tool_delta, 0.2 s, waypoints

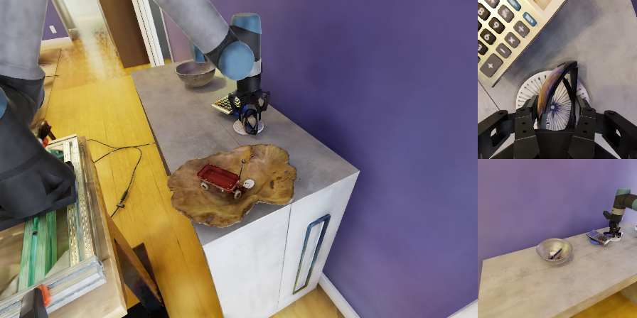R 15 408 698, 0 100 0, 100 0 -3, 44. Camera 438, -4 65 76, 100 6 0

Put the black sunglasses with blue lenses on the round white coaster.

R500498498501500500519
